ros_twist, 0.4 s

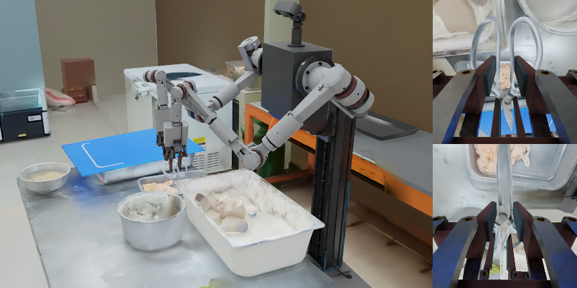R 514 -41 220, -4 14 -99, -100 -9 3, 24. L 514 37 206, -2 -24 -97, 100 -4 -1, 25. Camera 943 1677 915, -32 -88 -34, -94 34 0

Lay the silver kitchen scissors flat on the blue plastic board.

right_twist: {linear: {x: 0.001, y: 0.000, z: 0.000}, angular: {x: 0.00, y: 0.00, z: 0.00}}
right_gripper: {position: 0.006}
left_twist: {linear: {x: 0.002, y: 0.002, z: 0.000}, angular: {x: 0.00, y: 0.00, z: 0.01}}
left_gripper: {position: 0.042}
